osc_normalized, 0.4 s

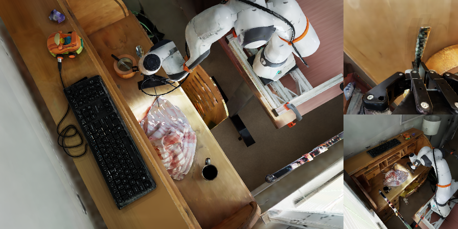R 570 -287 39, -2 -42 -91, 96 -25 9, 11. Camera 759 337 1335, -15 -25 -96, -88 47 1

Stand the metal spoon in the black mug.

[0.000, 0.004, 0.008, 0.002, -0.003, 0.001, 1.00]
